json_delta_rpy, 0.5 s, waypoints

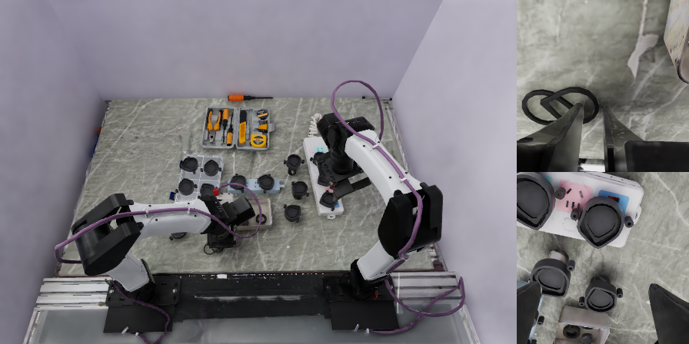R 268 -235 140, 7 -24 -97, -95 -31 2, 88. L 133 90 16, 24 3 -97, 3 -100 -3, 16. Camera -185 -1 953, 52 -2 -85, -2 -100 1

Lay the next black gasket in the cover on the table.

{"right": {"position": {"x": 0.0, "y": 0.0, "z": -0.2}, "grip": 1.00}, "left": {"position": {"x": 0.6, "y": -4.1, "z": -1.1}, "rotation": {"roll": -0.9, "pitch": -0.2, "yaw": 0.0}, "grip": 0.00}}
